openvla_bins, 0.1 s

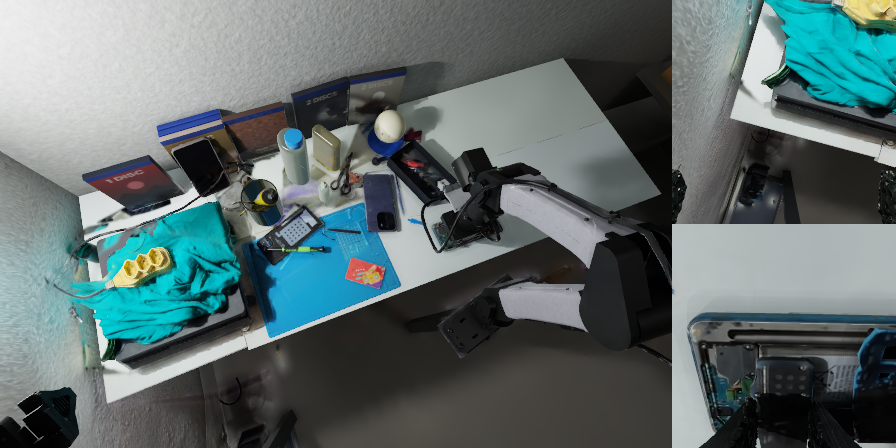R 285 24 783, 1 37 93, 94 -32 12, 26. L -372 241 401, -26 -6 96, 81 -55 18, 94. Camera 768, 1 -33 -94

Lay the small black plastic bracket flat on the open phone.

128 127 126 128 128 128 98 128 128 128 128 128 128 255
